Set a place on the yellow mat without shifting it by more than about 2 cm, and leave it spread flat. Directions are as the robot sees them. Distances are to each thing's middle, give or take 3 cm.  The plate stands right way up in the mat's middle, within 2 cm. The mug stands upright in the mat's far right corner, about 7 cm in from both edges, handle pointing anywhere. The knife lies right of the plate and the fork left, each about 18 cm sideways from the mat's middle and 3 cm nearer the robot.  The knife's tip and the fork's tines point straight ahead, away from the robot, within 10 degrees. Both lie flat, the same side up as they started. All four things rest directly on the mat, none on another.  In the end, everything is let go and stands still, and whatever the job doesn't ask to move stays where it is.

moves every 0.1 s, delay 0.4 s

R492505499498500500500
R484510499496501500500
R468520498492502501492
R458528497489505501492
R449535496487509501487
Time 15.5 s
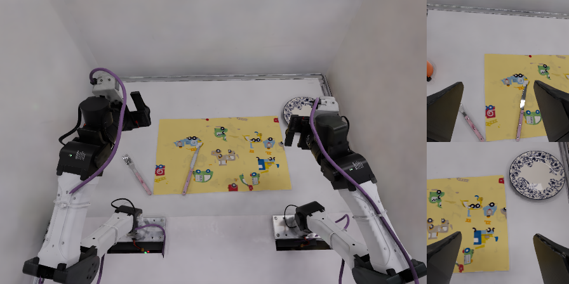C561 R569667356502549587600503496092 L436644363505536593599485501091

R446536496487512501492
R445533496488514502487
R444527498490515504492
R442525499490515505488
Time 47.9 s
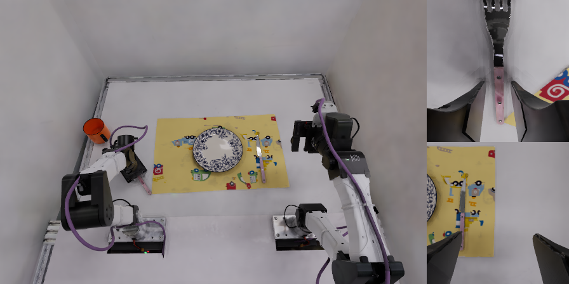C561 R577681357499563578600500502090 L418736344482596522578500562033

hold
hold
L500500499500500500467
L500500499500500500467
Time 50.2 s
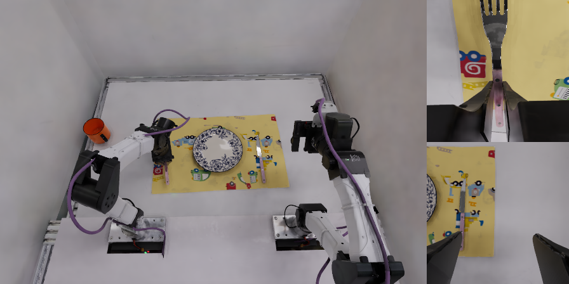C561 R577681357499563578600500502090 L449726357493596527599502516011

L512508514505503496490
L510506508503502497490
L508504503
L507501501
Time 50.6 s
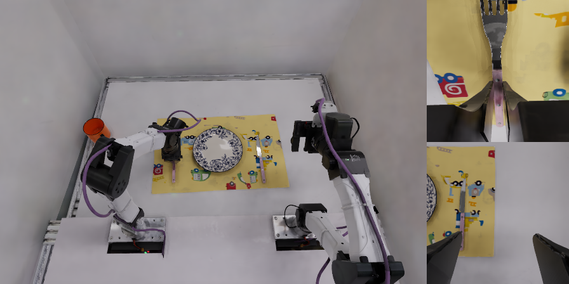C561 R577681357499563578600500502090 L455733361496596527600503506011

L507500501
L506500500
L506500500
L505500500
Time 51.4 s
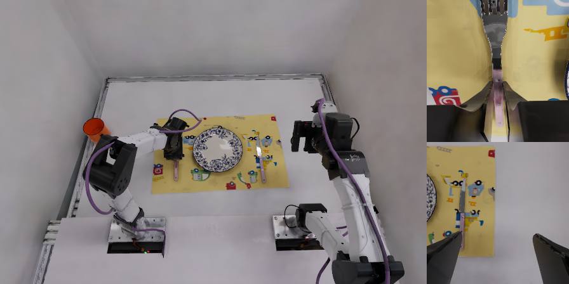C561 R577681357499563578600500502090 L457735364498595530600500505011

hold
L500500501500500500532
L500500501500500500532
L500499501500500500529
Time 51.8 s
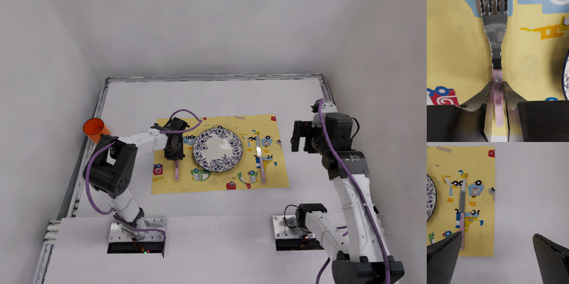C561 R577681357499563578600500502090 L458735364499595530600500504011

hold
hold
hold
hold
L500490501
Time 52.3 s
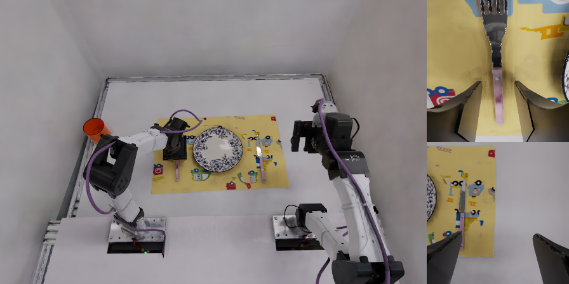C561 R577681357499563578600500502090 L458735364499595530600500504042

L500480501
L500462501
L500445503
L484440508507500500500
L467444510511501500500
L443460511515501501500
L426473516518501502500
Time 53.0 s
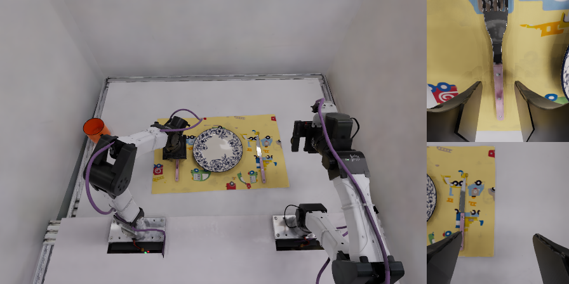C561 R577681357499563578600500502090 L458732364499596528600500504042

L420484517520502502500
L423487522523505502500
L427484530526507501500
L429480534529508501500
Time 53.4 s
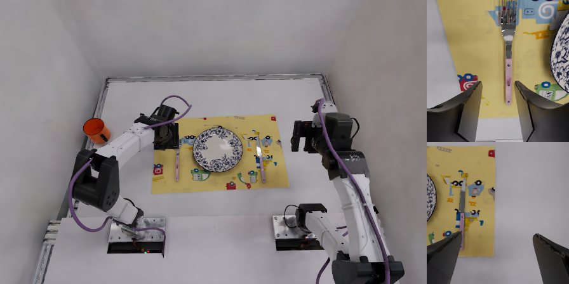C561 R577681357499563578600500502090 L449716368500591540600498504042

L430478536530509502500
L432476536531509502500
L433475537531510503500
L433476537531510503500
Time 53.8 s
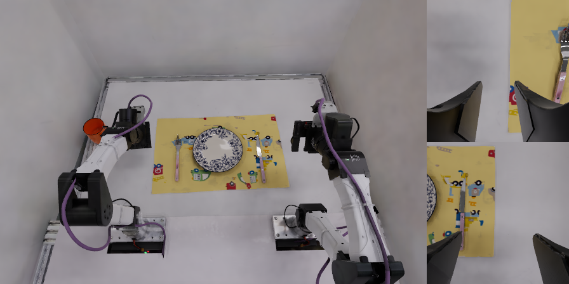C561 R577681357499563578600500502090 L422714372496583555600499508042

L440480534528510502500
L446477532527510503500
L460472530525509504500
L469467529522508505500
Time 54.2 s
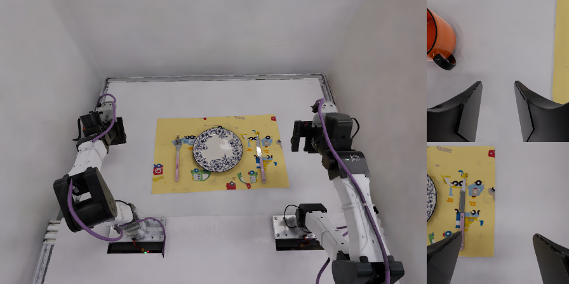C561 R577681357499563578600500502090 L398709379496568573600498508042

L482468524518507505500
L490472518513506504500
L494477512510504503500
L495481509508503503500
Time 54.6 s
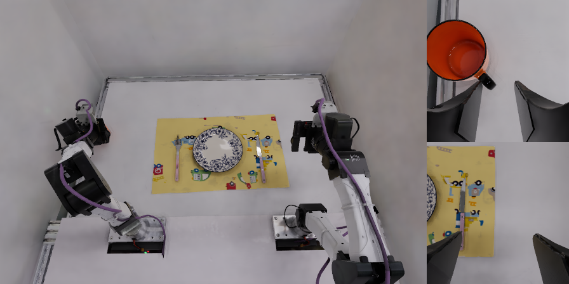C561 R577681357499563578600500502090 L382711384499555583600495505042

L494483508507502503500
L493484507506501503500
L494486506505501502500
L496489504504501502500
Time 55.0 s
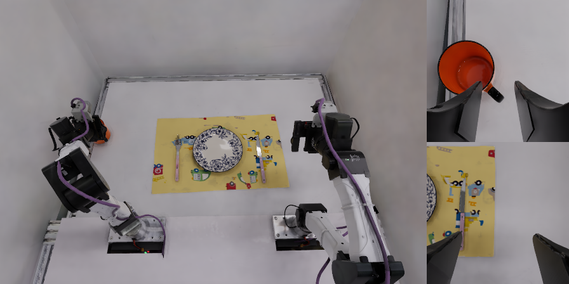C561 R577681357499563578600500502090 L380708387501548588600497500042

L499495502
hold
hold
L501502499
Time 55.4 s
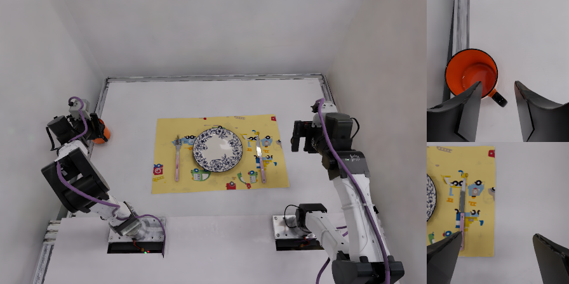C561 R577681357499563578600500502090 L378704389501544590600499499042

L501502499
L501502499
L501502499
L501502499
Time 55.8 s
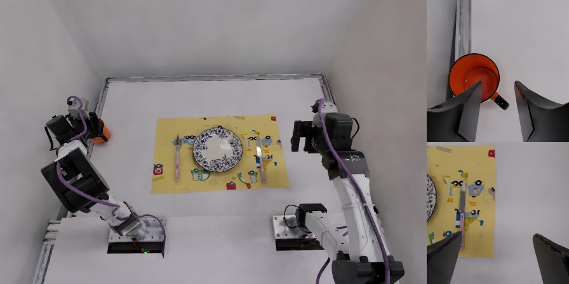C561 R577681357499563578600500502090 L378703390502542591600500498042

L500502499
L500502499
L500502499
L499510505
L498517511
L497527518
L496532522
L498528524
L498521524
L496511522503498502500
L495505520504497502500
L495500514503497501500
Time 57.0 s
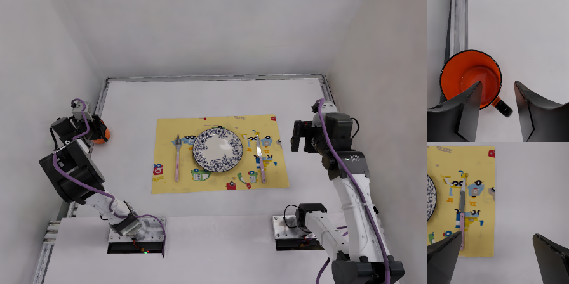C561 R577681357499563578600500502090 L377713393503545589600498498042

L497498510502497500500
L498497507
L498497507
L499497507
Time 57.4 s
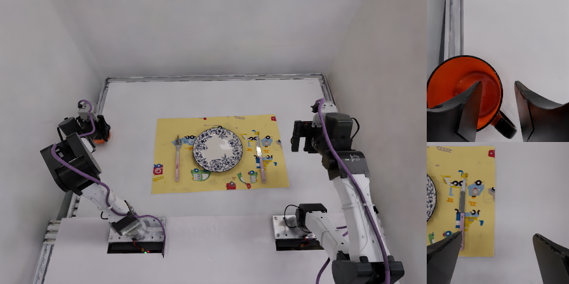C561 R577681357499563578600500502090 L377719397503544590600499497042

L499497507
L499498505
L500499503
hold
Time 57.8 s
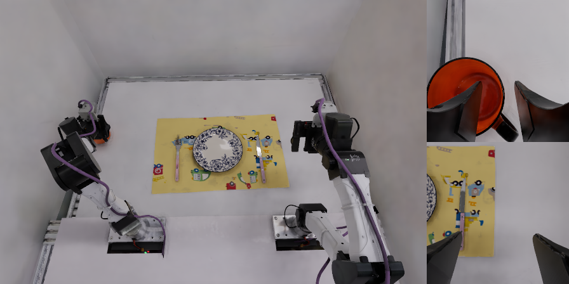C561 R577681357499563578600500502090 L377719398502544590600500498042

hold
hold
hold
L500500500500501500460
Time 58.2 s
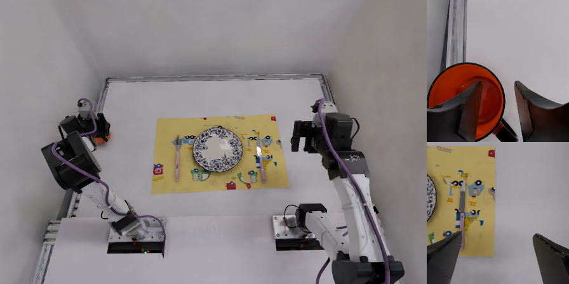C561 R577681357499563578600500502090 L376718399501543590600499499042

L500500500500501500460
L500500500500501500470
L500501499500500501491
L500500499500500501491
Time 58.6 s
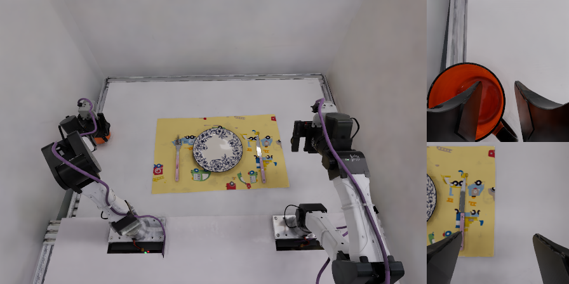C561 R577681357499563578600500502090 L376718399501543590600499500036

L500501499500500500491
L500493499
L500486499
L500474499
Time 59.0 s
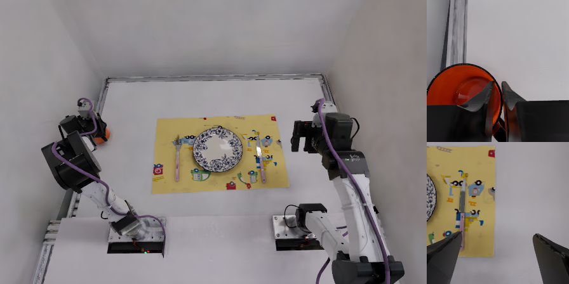C561 R577681357499563578600500502090 L376718399501543590600499500010

L500463499
L500458499
L499453501503500502491
L497456503505500504491
L496462505506500505491
L496468504506500505491
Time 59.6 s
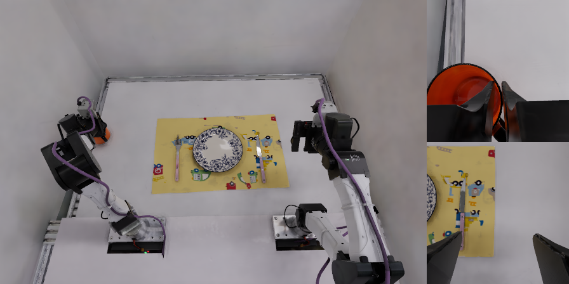C561 R577681357499563578600500502090 L377718399502547588600496500010

L496471505507500505491
L495470506507500505491
L495469507508500506491
L495470506508500505491
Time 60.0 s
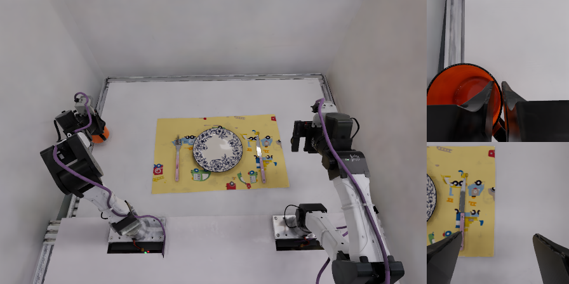C561 R577681357499563578600500502090 L378714398503549587600494500010

L495475506506500505491
L496485505504501503491
L497495503
L499503501
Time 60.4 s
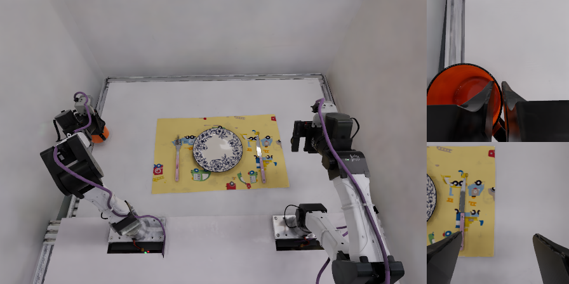C561 R577681357499563578600500502090 L378711398502548588600495500010

L501506500
L502506500
L501506499
L501506499
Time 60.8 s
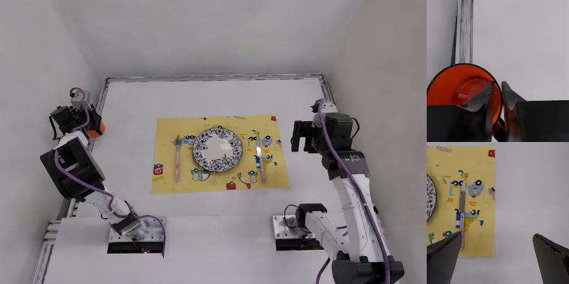C561 R577681357499563578600500502090 L376705399501543590600499500010

L501505499
L502505500
L502506500
L502506500
L501505499
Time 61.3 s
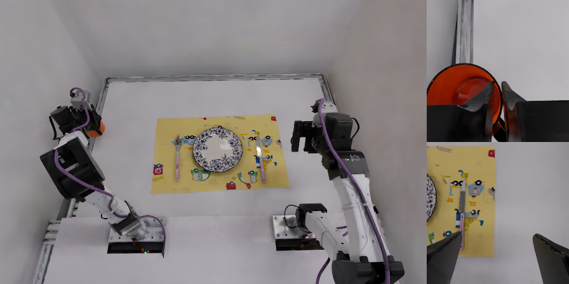C561 R577681357499563578600500502090 L376705400501543590600499500010

L501504499
L501502499
L501502499
L501502499
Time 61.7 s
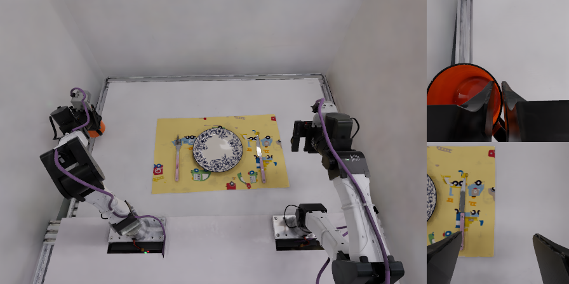C561 R577681357499563578600500502090 L377705400501543590600499499010

L500502499
L501502499
L501502499
L501502499
L500502499
L500502499
hold
L510498499500501500491
L520495499500503500491
L539490498500506500491
L558483498500510500491
L573475498502512501491
L580472497502512501491
L581478495501511500491
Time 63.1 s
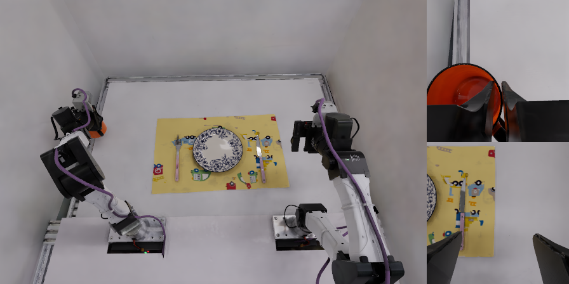C561 R577681357499563578600500502090 L379707400503544590600498497010

L580487493499510499491
L578495492497509499491
L576499491497509499491
L575498492498508499491
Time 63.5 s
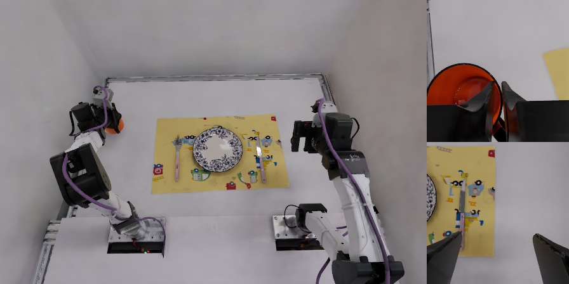C561 R577681357499563578600500502090 L402702401518542589598500480010

L574497493498508500491
L573494496500507500491
L573492498501507500491
L573491501501507500491
